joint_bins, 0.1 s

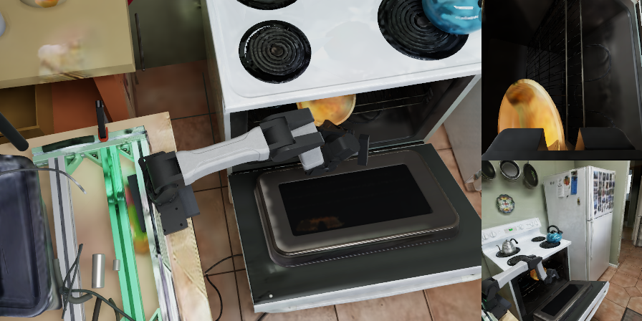R joints 1 181 103 41 -41 46, 516 144 -250, 59 67 -45, -7 -52 -85, 7. Camera 53 -413 1173, 12 34 -93, 95 -32 0

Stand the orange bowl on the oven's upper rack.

134 134 141 124 134 133 0
